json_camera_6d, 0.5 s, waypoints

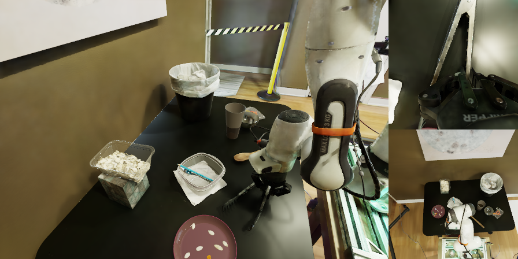R 265 239 691, 3 80 60, 84 31 -44, 15. Camera 628, -3 -80 -60
{"arm": {"position": [0.265, 0.239, 0.691], "rotation": [0.539, -0.518, 0.665, 0.842, 0.307, -0.444], "gripper": 0.015}}

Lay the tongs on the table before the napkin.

{"arm": {"position": [0.265, 0.239, 0.691], "rotation": [0.535, -0.517, 0.668, 0.845, 0.300, -0.444], "gripper": 0.032}}
